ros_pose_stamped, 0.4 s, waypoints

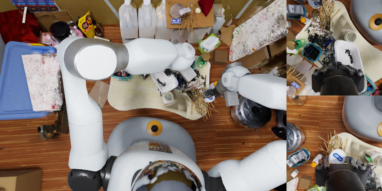R 382 -263 168, 0 0 -100, -25 97 0, 56. L 469 -39 230, 18 0 -98, -72 68 -13, 4. Camera 112 54 1128, 23 3 -97, 13 -99 0
right_pose: {position: {x: 0.3820, y: -0.2627, z: 0.1680}, orientation: {x: -0.124, y: 0.992, z: 0.000, w: 0.002}}
right_gripper: {position: 0.0565}
left_pose: {position: {x: 0.4695, y: -0.0386, z: 0.2299}, orientation: {x: -0.395, y: 0.914, z: -0.035, w: 0.084}}
left_gripper: {position: 0.0043}

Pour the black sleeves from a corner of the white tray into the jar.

right_pose: {position: {x: 0.3821, y: -0.2627, z: 0.1680}, orientation: {x: -0.124, y: 0.992, z: 0.000, w: 0.002}}
right_gripper: {position: 0.0154}
left_pose: {position: {x: 0.4505, y: -0.0760, z: 0.2365}, orientation: {x: -0.257, y: 0.956, z: -0.052, w: 0.134}}
left_gripper: {position: 0.0000}
